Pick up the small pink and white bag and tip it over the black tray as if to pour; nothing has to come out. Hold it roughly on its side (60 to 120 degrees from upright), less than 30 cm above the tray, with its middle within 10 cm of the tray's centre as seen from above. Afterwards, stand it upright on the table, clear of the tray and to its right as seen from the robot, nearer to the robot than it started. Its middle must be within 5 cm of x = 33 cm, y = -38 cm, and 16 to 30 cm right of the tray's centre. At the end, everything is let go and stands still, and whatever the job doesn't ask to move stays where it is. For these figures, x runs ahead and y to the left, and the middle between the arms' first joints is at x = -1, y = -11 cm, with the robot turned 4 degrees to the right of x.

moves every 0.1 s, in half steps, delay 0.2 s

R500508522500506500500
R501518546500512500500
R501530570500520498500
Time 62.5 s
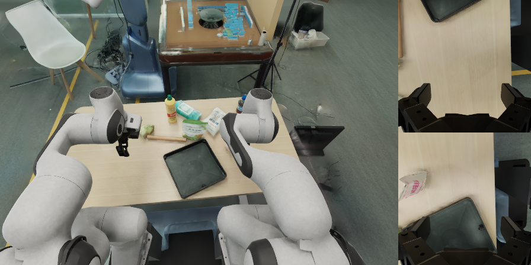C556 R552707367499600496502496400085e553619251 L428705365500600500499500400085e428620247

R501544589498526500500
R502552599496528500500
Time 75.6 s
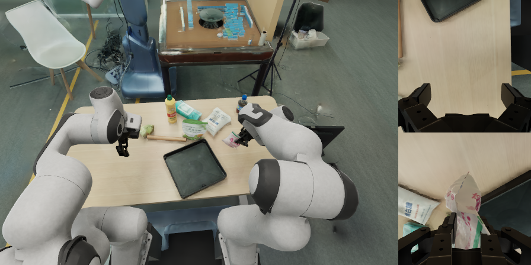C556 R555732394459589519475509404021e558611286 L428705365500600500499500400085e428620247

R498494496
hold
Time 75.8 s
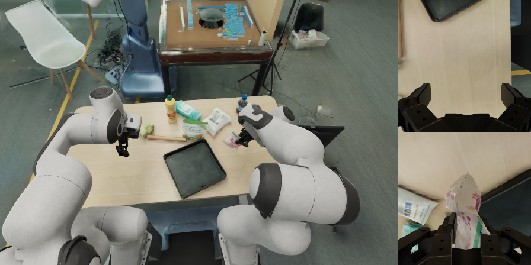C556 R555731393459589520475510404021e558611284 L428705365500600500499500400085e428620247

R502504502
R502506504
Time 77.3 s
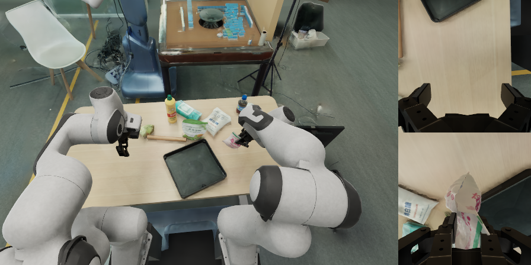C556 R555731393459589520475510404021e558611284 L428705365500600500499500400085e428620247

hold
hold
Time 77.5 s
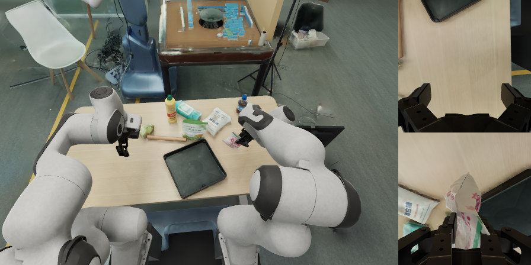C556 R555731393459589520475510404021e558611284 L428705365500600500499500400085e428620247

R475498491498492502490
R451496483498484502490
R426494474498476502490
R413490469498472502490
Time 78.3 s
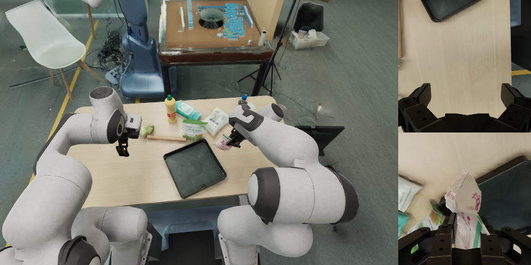C556 R541731390456589511489507401021e557611284 L428705365500600500499500400085e428620247

R410478455503474528490
R406478456502476536490
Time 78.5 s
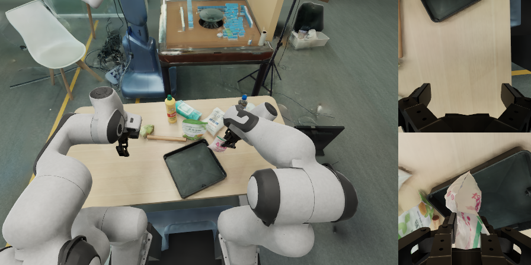C556 R534731388455589506496505400021e557611284 L428705365500600500499500400085e428620247

R425480464503482534490
R431484467502486538490
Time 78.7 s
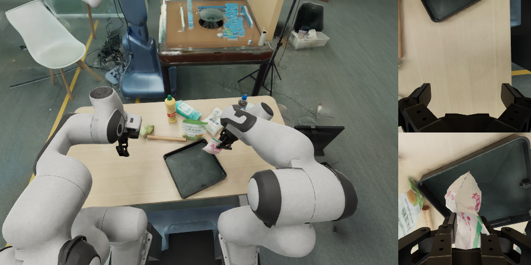C556 R525730384448585501504504400021e557611284 L428705365500600500499500400085e428620247

R437488469500488542490
R450494475500492536490
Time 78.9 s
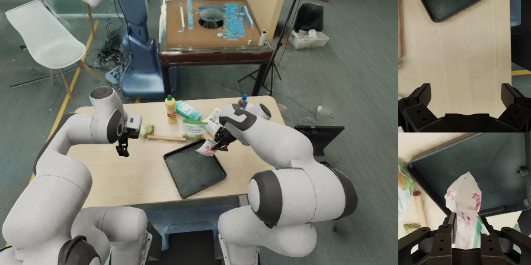C556 R521729382443582498508503400021e557611284 L428705365500600500499500400085e428620247

R456500479498496540490
R457504484496498544490
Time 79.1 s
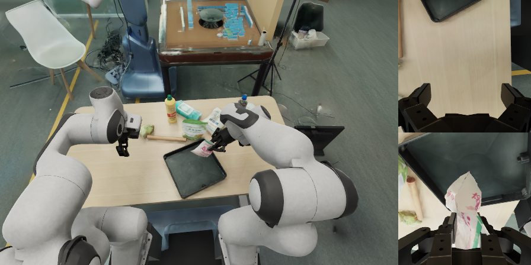C556 R517728380436577496511504401021e558611285 L428705365500600500499500400085e428620247

R465504486496498538490
R475506491496500540490
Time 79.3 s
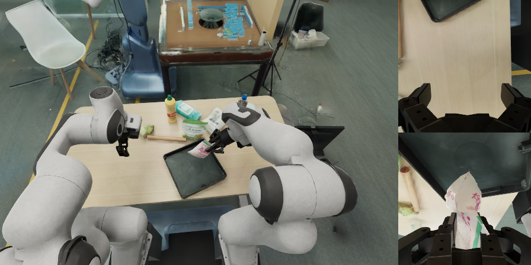C556 R513728379430571494512503401021e558611287 L428705365500600500499500400085e428620247

R476504498495500546490
R481502504497500552490
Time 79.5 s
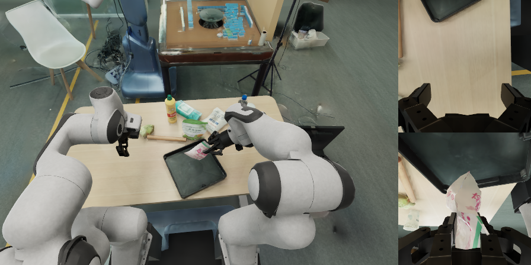C556 R511729376423563491512501401021e558612291 L428705365500600500499500400085e428620247

R491506511496502556490
R500510518496502556490
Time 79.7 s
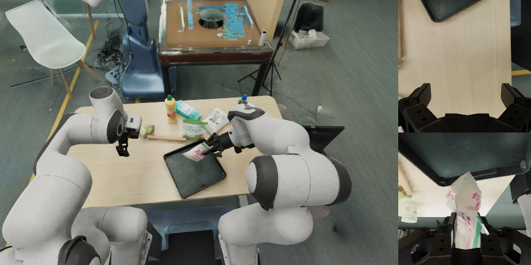C556 R509729375416553489513500401021e557612296 L428705365500600500499500400085e428620247

R504514521494502556490
R506514523494502556490
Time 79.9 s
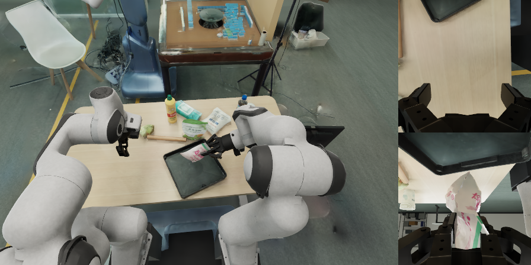C556 R508729374411545488514500401021e557613301 L428705365500600500499500400085e428620247

R506516525496504556490
R505514527499504550490
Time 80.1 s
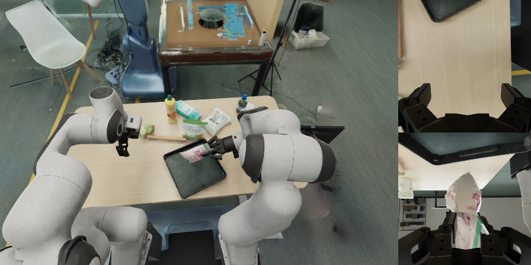C556 R508730374405529485515498401021e555616313 L428705365500600500499500400085e428620247

R506512525500506544490
R504504524503506530490
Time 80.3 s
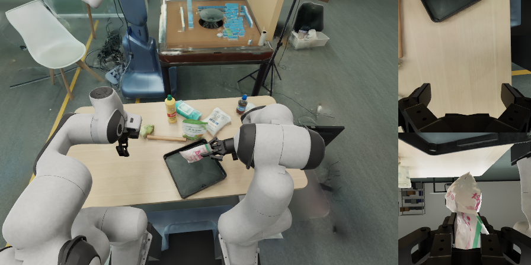C556 R509731374403517484516497401021e554620323 L428705365500600500499500400085e428620247

R502496524504506519490
R498488522507506513490
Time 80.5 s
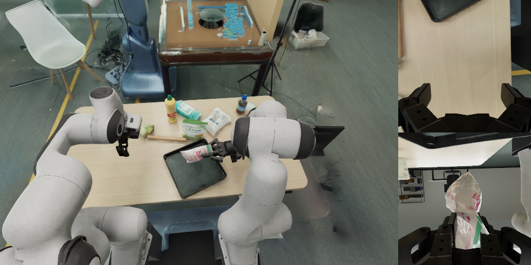C556 R509734374402508484516496401021e553624330 L428705365500600500499500400085e428620247

R496478520509508509490
R496476518509508509490
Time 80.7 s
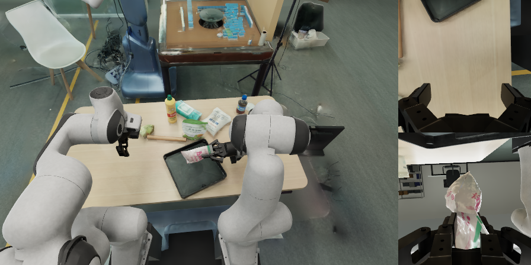C556 R509735375402507483517496402021e552626333 L428705365500600500499500400085e428620247

R498478516509510509490
R501482512507508507490
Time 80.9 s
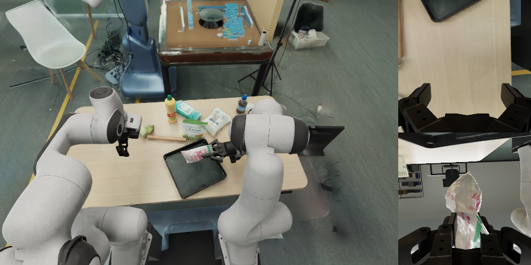C556 R509734375402507483517496401021e552626333 L428705365500600500499500400085e428620247

R501488506504506504490
R500492502
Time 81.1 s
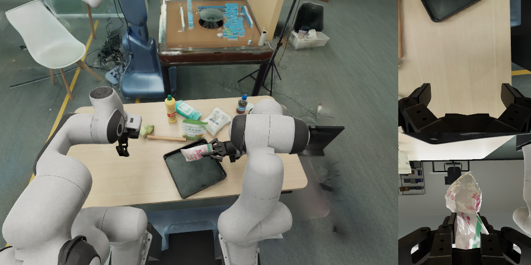C556 R509733377401505486514499401021e553626333 L428705365500600500499500400085e428620247

R498494498
R496496496
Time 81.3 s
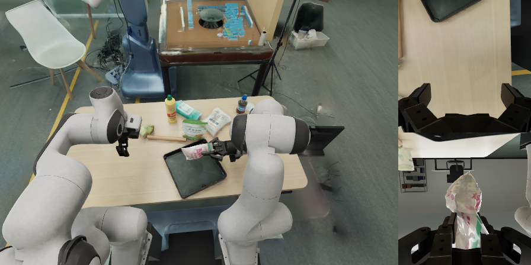C556 R509733377401504487513500401021e553626333 L428705365500600500499500400085e428620247

R496496496
R498496496
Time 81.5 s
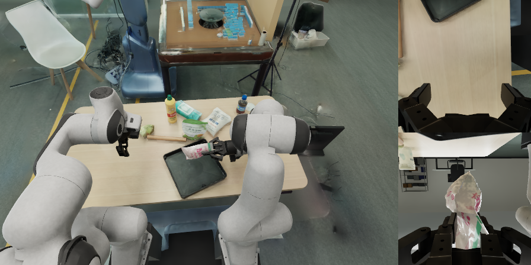C556 R509732378401504487513500401021e553626333 L428705365500600500499500400085e428620247

R498498496
hold
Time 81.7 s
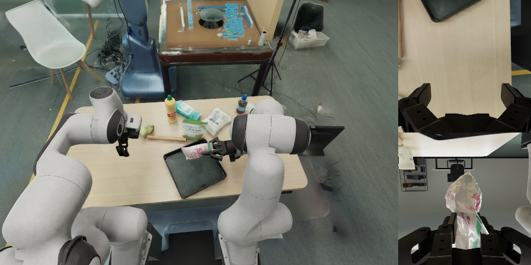C556 R509732377401503487513500401021e553626333 L428705365500600500499500400085e428620247

hold
hold
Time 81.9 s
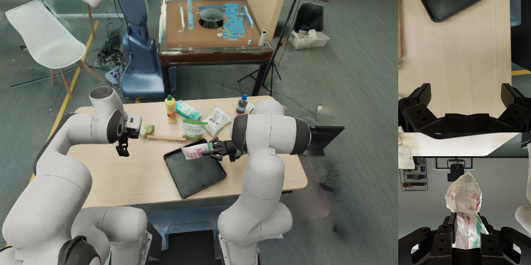C556 R509732377401503487513500401021e553625333 L428705365500600500499500400085e428620247

hold
hold
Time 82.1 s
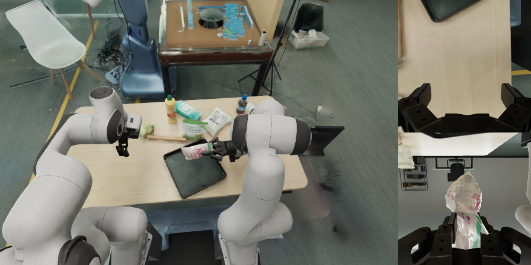C556 R509732377401503487513500401021e553625332 L428705365500600500499500400085e428620247

hold
hold
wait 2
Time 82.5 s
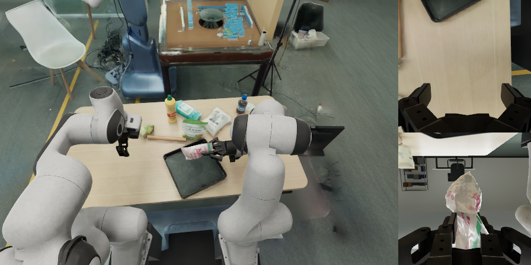C556 R509732377401503487513500401021e553625332 L428705365500600500499500400085e428620247

hold
hold
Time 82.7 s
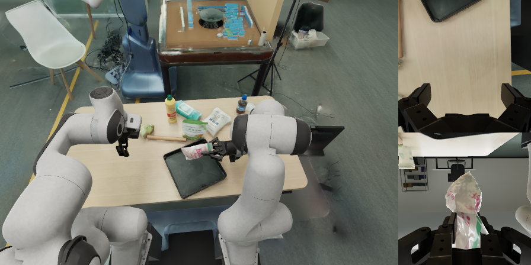C556 R509732377401503487513500401021e553625332 L428705365500600500499500400085e428620247

hold
R500498500501498492490
R500496500502498482490
R498490500503498468490
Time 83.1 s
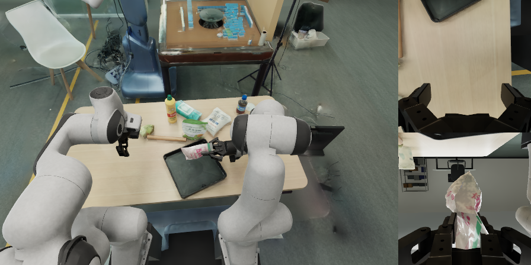C556 R509732377401504487513500401021e553625332 L428705365500600500499500400085e428620247

R495482493504498458490
R499474488505496450490
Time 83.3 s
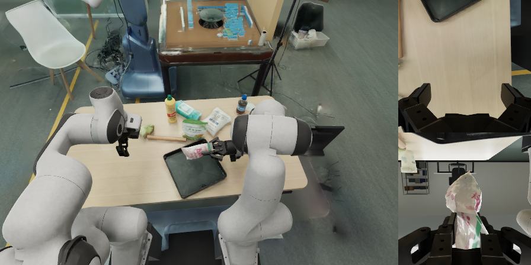C556 R509733378401508488512500401021e553624330 L428705365500600500499500400085e428620247

R504470480505494448490
R516470478507494446490
